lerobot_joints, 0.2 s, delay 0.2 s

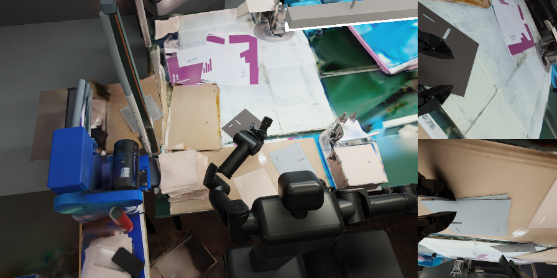R joints -15 -83 85 -156 35 66 -3, 294 -228 29, 77 19 -61, 59 15 79, 20. L joints -52 14 -50 -89 55 63 35, 617 -18 73, 73 -22 -65, -47 -85 -24, 50. Camera -310 390 1715, 47 -6 -88, -13 -99 0
{"right_j1.pos": -15.3, "right_j2.pos": -83.2, "right_j3.pos": 85.0, "right_j4.pos": -156.5, "right_j5.pos": 35.1, "right_j6.pos": 65.8, "right_j7.pos": -2.9, "right_grip.pos": 21, "left_j1.pos": -51.9, "left_j2.pos": 14.4, "left_j3.pos": -49.9, "left_j4.pos": -89.4, "left_j5.pos": 55.2, "left_j6.pos": 63.4, "left_j7.pos": 35.2, "left_grip.pos": 53}

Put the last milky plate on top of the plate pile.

{"right_j1.pos": -13.9, "right_j2.pos": -84.6, "right_j3.pos": 86.1, "right_j4.pos": -157.8, "right_j5.pos": 35.6, "right_j6.pos": 66.3, "right_j7.pos": -5.0, "right_grip.pos": 21, "left_j1.pos": -52.4, "left_j2.pos": 15.8, "left_j3.pos": -50.2, "left_j4.pos": -89.2, "left_j5.pos": 54.3, "left_j6.pos": 62.5, "left_j7.pos": 33.3, "left_grip.pos": 53}
